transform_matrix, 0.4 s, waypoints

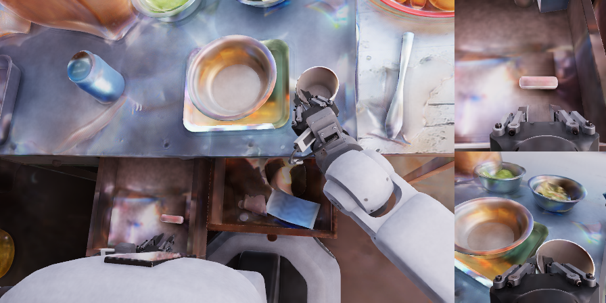R 449 -155 326, 75 33 -58, 49 -86 13, 13. L 123 235 72, 46 0 -89, 0 -100 0, 35. Camera 152 -203 1059, 22 26 -94, 6 -97 -25
right matrix: 0.455 0.486 0.746 0.449 0.378 -0.864 0.333 -0.155 0.806 0.130 -0.577 0.326; gripper: 0.013
left matrix: 0.890 -0.002 0.456 0.123 -0.002 -1.000 0.000 0.235 0.456 -0.001 -0.890 0.072; gripper: 0.035

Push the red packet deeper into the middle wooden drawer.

right matrix: 0.444 0.492 0.749 0.460 0.379 -0.860 0.341 -0.110 0.812 0.132 -0.569 0.358; gripper: 0.000
left matrix: 0.874 -0.001 0.486 0.170 -0.001 -1.000 0.000 0.235 0.486 0.000 -0.874 0.064
